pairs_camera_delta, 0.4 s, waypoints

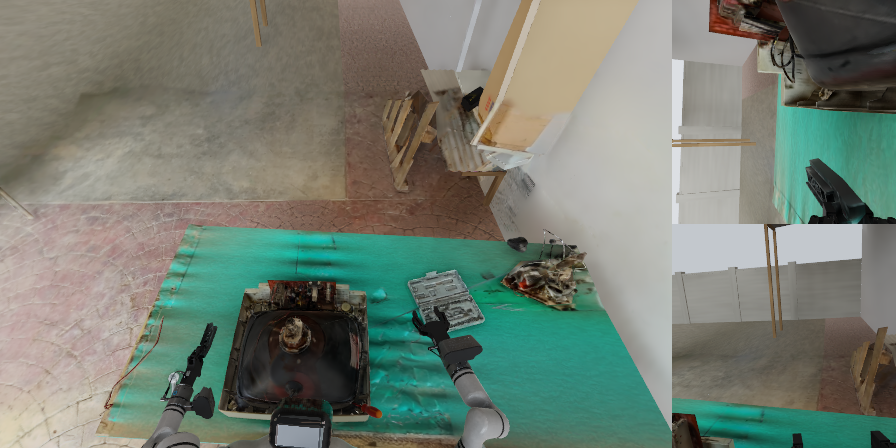R 272 270 1026, -22 -53 82, 98 -13 18, 62. L -458 435 1153, 1 -48 88, 0 88 48, 22. Camera 1310, 2 -65 -76

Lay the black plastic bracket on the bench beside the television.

L: position x=-40 y=+33 z=+51 rotation rx=+1.3 ry=+0.0 rz=+1.4 grip=-22
